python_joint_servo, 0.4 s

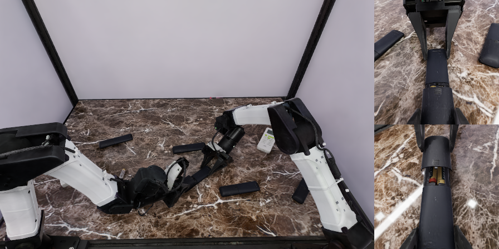R joints 34 144 106 -69 -53 -110, 285 -74 14, -56 60 -57, 74 67 -1, 37. L joints -68 108 37 41 -18 -9, 208 11 40, 58 -65 -50, -75 -66 -1, 36. Camera -174 -20 663, 73 3 -68, 4 -100 -1
right.servo_j([0.594, 2.505, 1.845, -1.211, -0.924, -1.928])
right.gripper.move(0.037)
left.servo_j([-1.190, 1.894, 0.638, 0.710, -0.309, -0.158])
left.gripper.move(0.036)

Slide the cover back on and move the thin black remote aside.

right.gripper.move(0.000)
left.servo_j([-1.188, 1.932, 0.637, 0.749, -0.307, -0.157])
left.gripper.move(0.026)
